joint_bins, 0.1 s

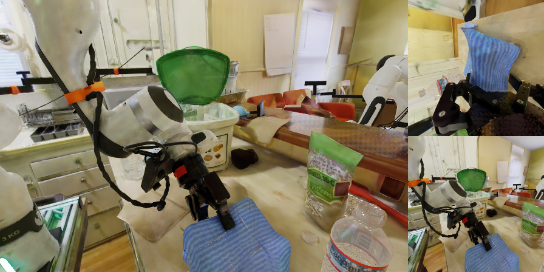R joints -6 2 -11 -148 -88 136 49, 424 -255 61, 12 -76 -64, -11 63 -77, 89. Camera 285 -506 371, 38 86 -34, 91 -41 -4

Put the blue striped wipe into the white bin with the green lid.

128 128 128 128 128 128 128 255
